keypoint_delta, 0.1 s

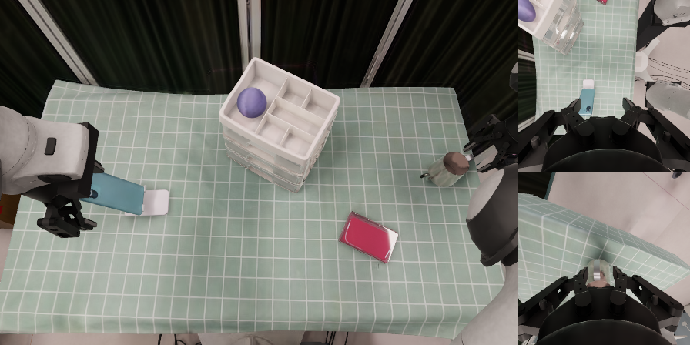R 539 800 357, -34 93 -15, 37 -2 -93, 51. L -266 551 176, 12 99 2, 3 2 -100, 85. Camera 878, 0 93 37, 100 0 0

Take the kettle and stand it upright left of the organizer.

R497514504506502504505503504
